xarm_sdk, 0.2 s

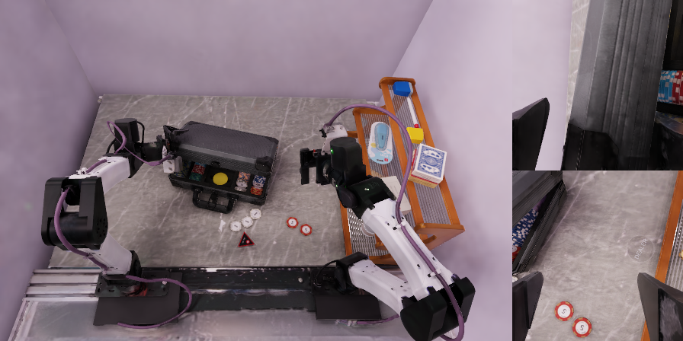R 279 -216 212, 80 17 -57, 20 -98 0, 86. L 394 175 161, 37 -89 -25, -59 -2 -81, 74. Camera -187 -1 951, 52 -4 -85, -1 -100 4
right.set_servo_cartesian([279.4, -216.2, 212.1, -179.6, -55.1, 11.2])
right.set_gripper_position(850)
left.set_servo_cartesian([394.3, 175.0, 160.7, -107.5, -32.4, -147.9])
left.set_gripper_position(729)

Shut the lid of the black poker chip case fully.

right.set_servo_cartesian([279.5, -215.9, 212.2, -179.7, -55.2, 11.2])
left.set_servo_cartesian([402.4, 203.2, 147.5, -110.2, -32.9, -140.6])
left.set_gripper_position(726)
